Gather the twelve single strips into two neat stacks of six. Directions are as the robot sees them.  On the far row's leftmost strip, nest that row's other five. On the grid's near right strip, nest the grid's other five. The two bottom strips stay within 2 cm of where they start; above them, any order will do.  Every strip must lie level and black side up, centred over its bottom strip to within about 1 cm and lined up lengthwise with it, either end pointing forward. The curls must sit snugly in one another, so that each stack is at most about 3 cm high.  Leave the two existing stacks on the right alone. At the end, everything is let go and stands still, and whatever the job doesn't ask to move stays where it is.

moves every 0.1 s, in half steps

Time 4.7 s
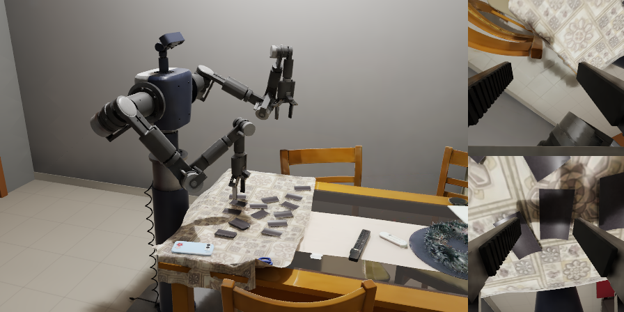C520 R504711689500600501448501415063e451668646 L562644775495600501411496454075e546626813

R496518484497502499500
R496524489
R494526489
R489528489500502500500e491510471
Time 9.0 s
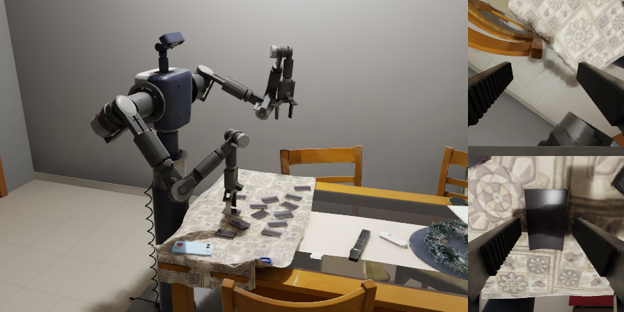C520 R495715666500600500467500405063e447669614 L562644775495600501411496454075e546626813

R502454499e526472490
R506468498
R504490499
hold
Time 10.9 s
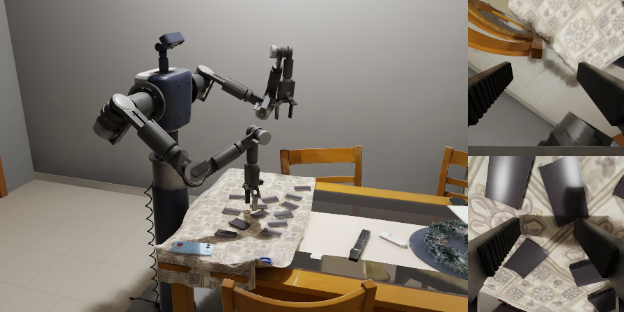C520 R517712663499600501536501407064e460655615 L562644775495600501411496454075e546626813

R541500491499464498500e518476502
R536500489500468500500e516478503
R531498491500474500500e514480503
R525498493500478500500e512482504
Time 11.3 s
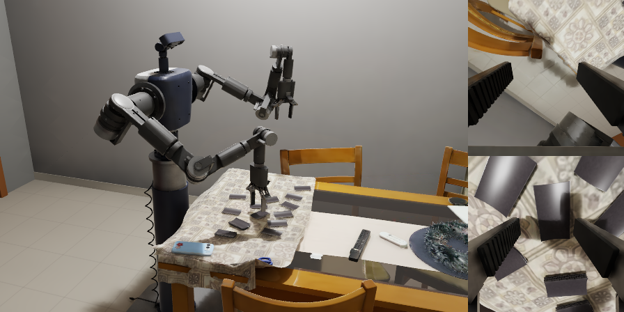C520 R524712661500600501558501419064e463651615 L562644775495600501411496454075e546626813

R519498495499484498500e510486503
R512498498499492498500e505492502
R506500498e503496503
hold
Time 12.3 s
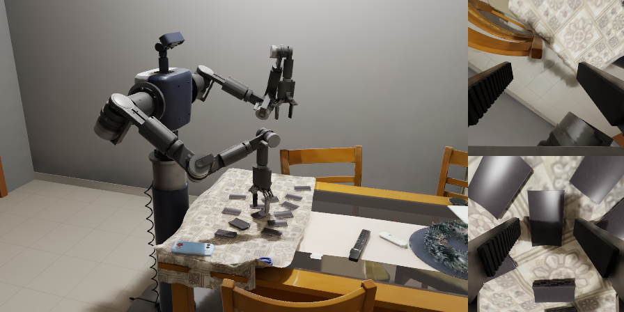C520 R528714660500600500566500425064e464649615 L562644775495600501411496454075e546626813

R499518498
R499518498
R500522500
R498518501
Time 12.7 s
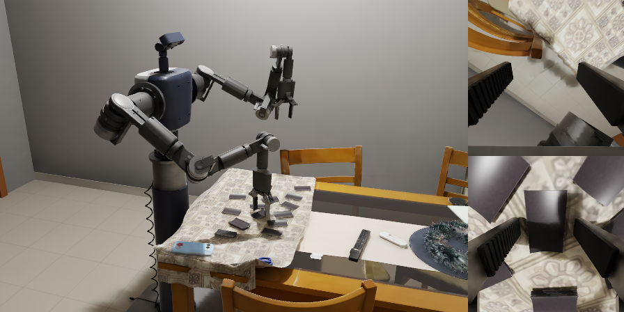C520 R528718660500600500566500425064e463650616 L562644775495600501411496454075e546626813

R498510501500498500492
R499504498500498500492
R499500498500500500487
R500498500500500500494
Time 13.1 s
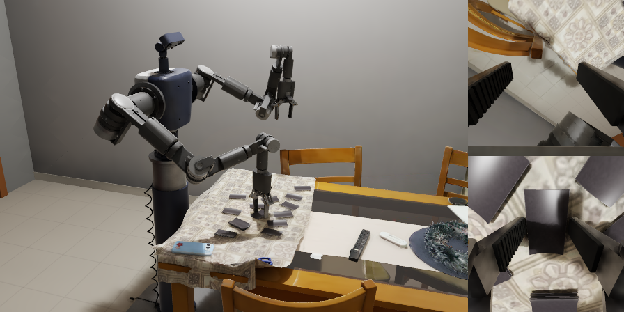C520 R528719660500600500567500425051e463651616 L562644775495600501411496454075e546626813

R500498500500500500491
R500498500500500500494
R500486500
R500476500
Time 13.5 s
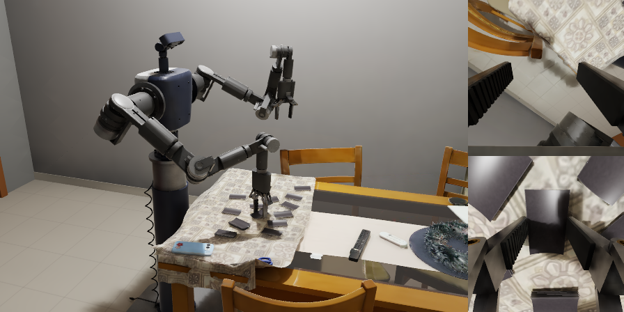C520 R527719660499600500567500426046e463651616 L562644775495600501411496454075e546626813

R488462502
R478450504
R487468500
R500490500
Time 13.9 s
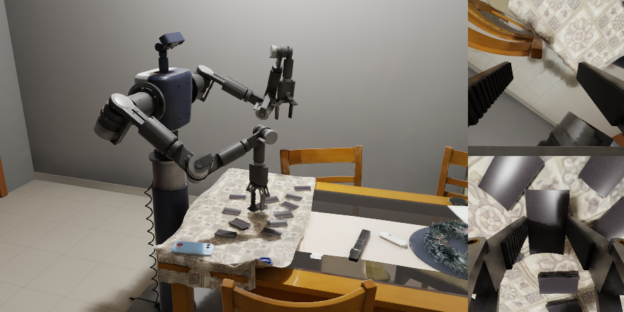C520 R524711661500600500567500426046e463649615 L562644775495600501411496454075e546626813

hold
hold
R497500499500502500500e497502499
R491500503500508500500e496508500
R482502509500516500500e491516503
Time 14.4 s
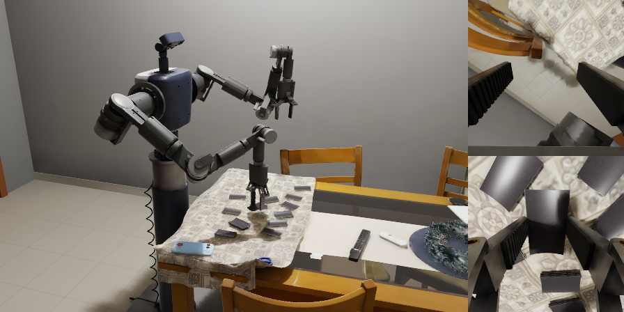C520 R523710662500600500564500423046e463650615 L562644775495600501411496454075e546626813

R472506510500522500500e485524506
R464506513500526500500e481530507
R458506513501532502500e478534510
R454506515501538502500e474538512
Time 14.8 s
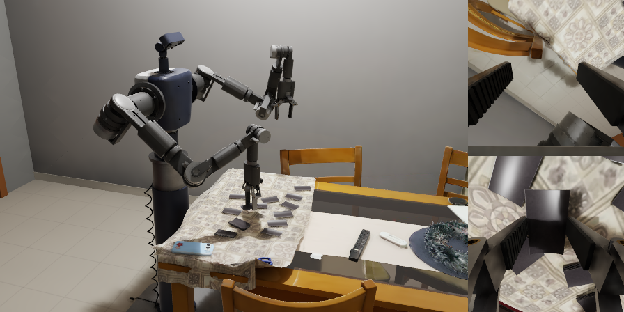C520 R516711664499600500544500410046e459656616 L562644775495600501411496454075e546626813

R452506514500542500500e471540513
R449504513500542500500e469542514
R447504511502544499500e467542514
R447504511502544499500e466540513
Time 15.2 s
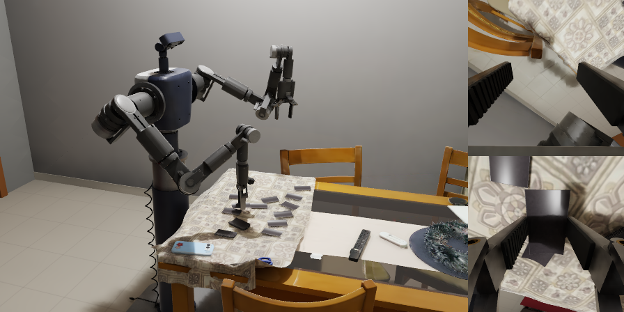C520 R505711666500600500512500401046e453664619 L562644775495600501411496454075e546626813

R450502508500544500500e467538514
R453500505500544500500e470534516
R455502504502540499500e468532512
R461502504502534499500e472528510
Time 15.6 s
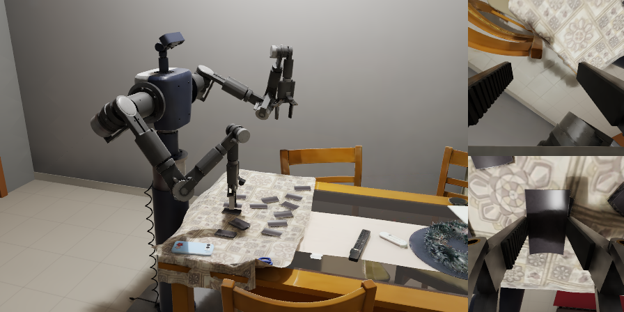C520 R496711667500600500480500402046e447671622 L562644775495600501411496454075e546626813

R469500503500528500500e478522510
R475500501500520500500e484516508
R485500501500512500500e489510504
R494502500e494504500
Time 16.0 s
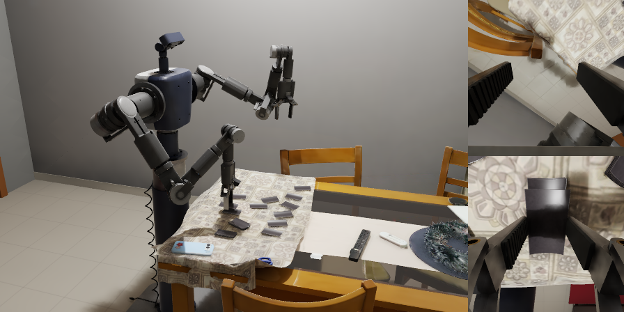C520 R492711667500600500467500405046e444673623 L562644775495600501411496454075e546626813

hold
hold
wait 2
R507506497
R517510494
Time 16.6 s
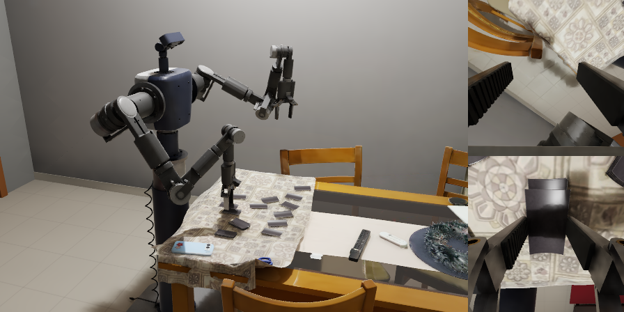C520 R493712667500600500467500406046e444673623 L562644775495600501411496454075e546626813

R518512491502498499500
R516510492
R512510493e506490481
R507512497e506492481
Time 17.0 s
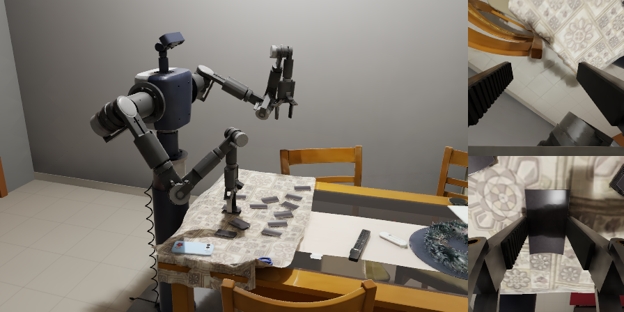C520 R496715666500600501468501405046e444673621 L562644775495600501411496454075e546626813

R504514494
R499508498498500501507
R497504499500500500507
R500498500500500500519
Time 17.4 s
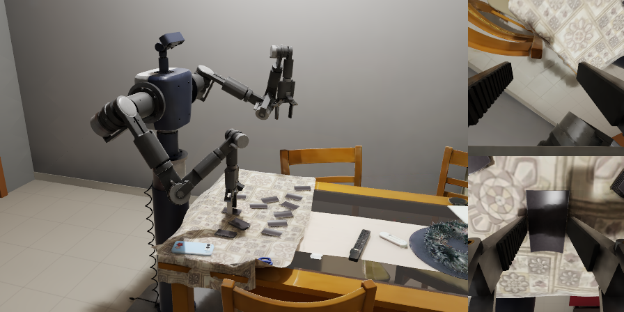C520 R496716665500600501468501405050e444672619 L562644775495600501411496454075e546626813

R499494498500500500515e508490486
R500472500500500500511e519480487
R502454495
R506468498
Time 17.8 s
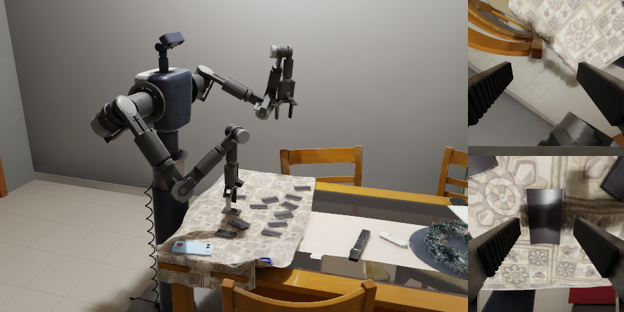C520 R495711665499600500468500405064e447670618 L562644775495600501411496454075e546626813

R504488500
hold
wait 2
R510500505500498500500e504496505
R539502518502492499500e519486516
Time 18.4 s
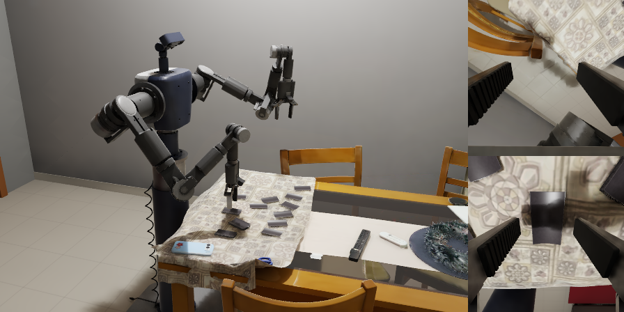C520 R498710666500600501469501405064e449668619 L562644775495600501411496454075e546626813

R569502532502484499500e536474534
R588500542502480499500e548460548
R595498550502476499500e553452555
R591500549500472500500e551446558
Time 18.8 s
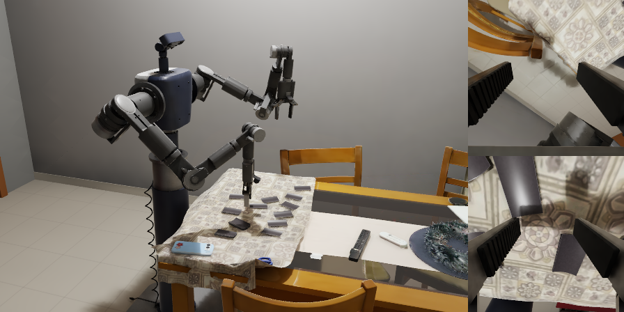C520 R516711674500600502486502401064e458661628 L562644775495600501411496454075e546626813

R577500546498474501500e546448555
R558500536498480501500e535456547
R534500522498488501500e519472529
R512498510e509488512
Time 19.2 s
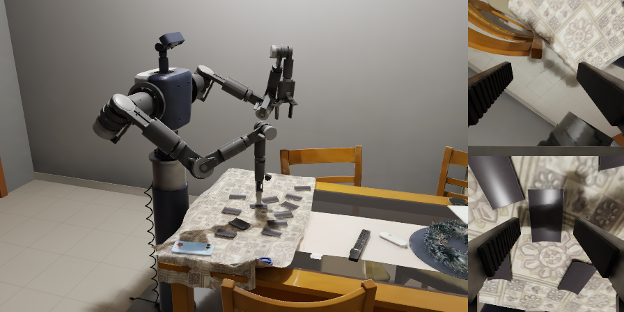C520 R526712680500600500498500400064e464653636 L562644775495600501411496454075e546626813

R501498504
hold
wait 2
R500512500
R500524500499498498500
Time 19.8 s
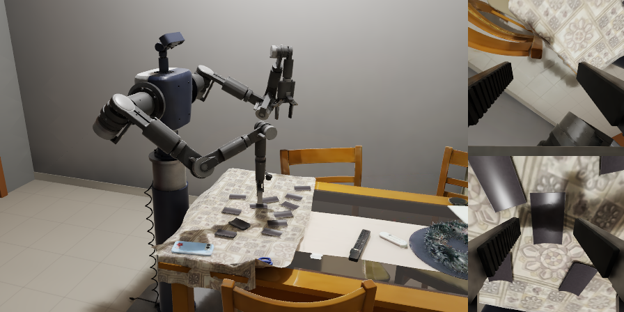C520 R527712680500600501498501400064e464653636 L562644775495600501411496454075e546626813

R497530499
R495524498
R497520499e500500487
R500522500e501496485
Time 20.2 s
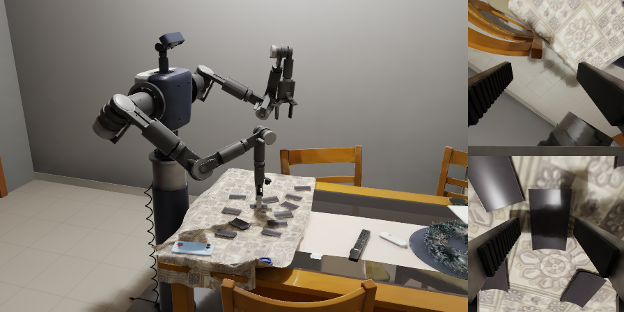C520 R526718680501600501499501400064e463655635 L562644775495600501411496454075e546626813

R500516496
R499508498500500500492
R500504500500500500492
R499500498500500500486
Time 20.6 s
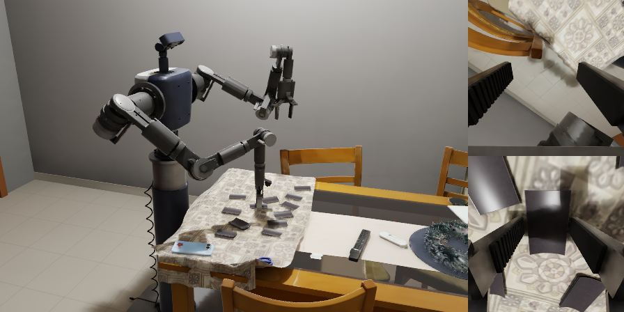C520 R527719680501600500499500400054e463655634 L562644775495600501411496454075e546626813

R500498500500500500493
R500498500500500500491e507490489
R498498501500500500495e508488486
R500486496
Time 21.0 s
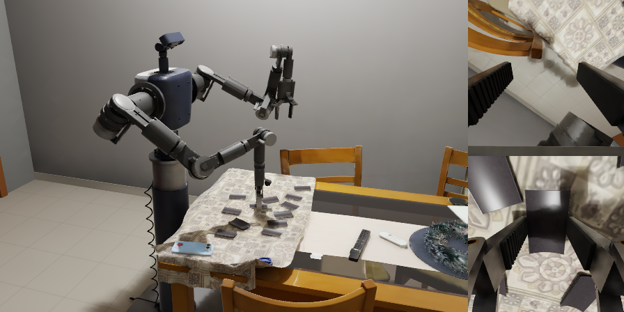C520 R526719680501600500499500400047e464653632 L562644775495600501411496454075e546626813

R501476497
R491460493
R479450491
R488470492
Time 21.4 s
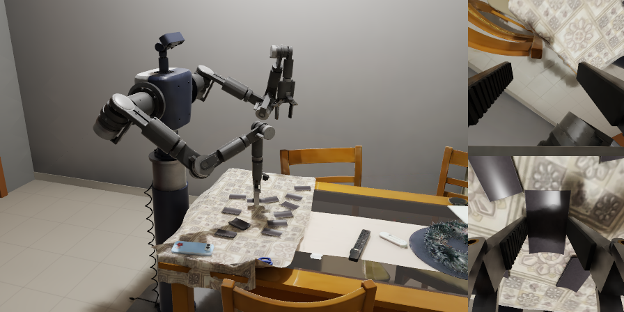C520 R523711679500600500500500400047e465652630 L562644775495600501411496454075e546626813

R500492496
hold
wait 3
R491500499500502500500e497504499
R473500497501508502500e485520495
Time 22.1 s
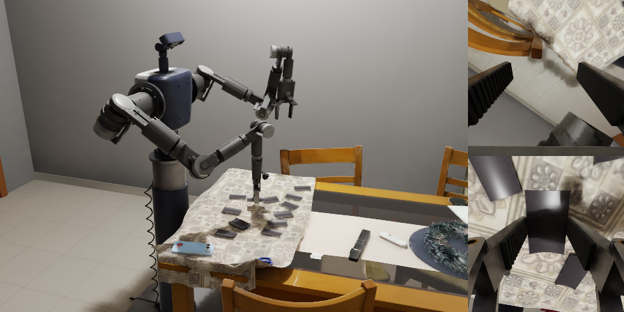C520 R522710678501600500498500400047e464653629 L562644775495600501411496454075e546626813

R448502492501516502500e472538489
R427504487503522501500e458554484
R414506481500526500500e448562481
R410506476500528500500e444560482
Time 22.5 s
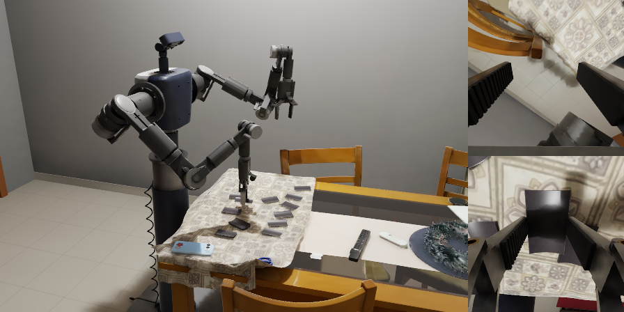C520 R507710675500600500480500402047e456663627 L562644775495600501411496454075e546626813

R414506476500524500500e445554484
R430506479500520500500e455542487
R455504487500512500500e469526492
R481502494e486512497
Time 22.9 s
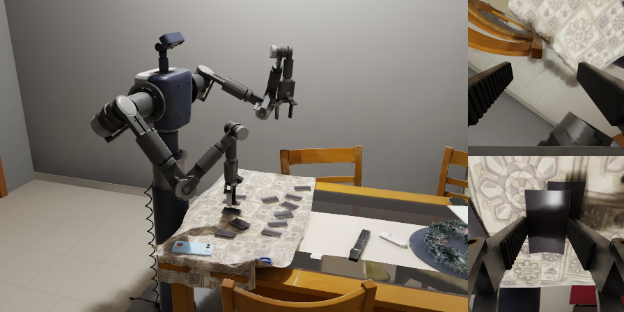C520 R495710672500600500468500405047e448670624 L562644775495600501411496454075e546626813

R496500500
hold
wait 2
R502506489
R505510479
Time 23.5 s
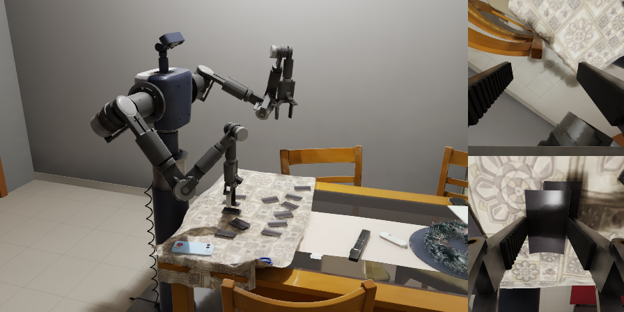C520 R495711670500600500468500405047e448671623 L562644775495600501411496454075e546626813

R505512474
R504512477
R503510480
R502508482e500492472
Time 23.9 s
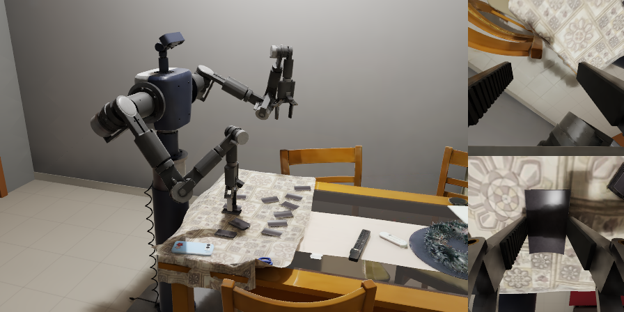C520 R496713666500600500468500405047e446671620 L562644775495600501411496454075e546626813

R503510490e501492474
R504512492
R499510498500502500506
R497506499500502500506
